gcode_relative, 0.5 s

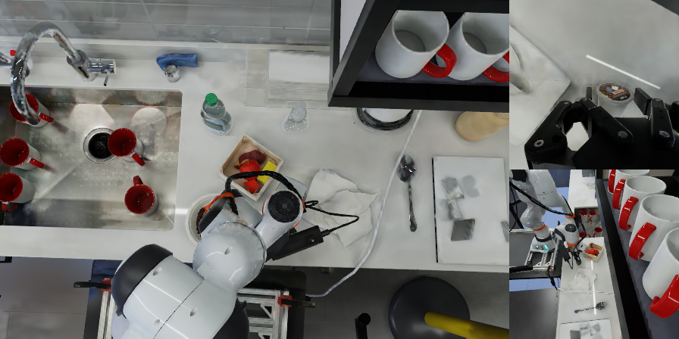R 278 -209 24, 0 -1 -100, -41 91 -1, 63. Camera 158 -155 1413, 18 2 -98, 8 -100 0

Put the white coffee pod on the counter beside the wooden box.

G91 G1 X0.0 Y-0.1 Z26.4
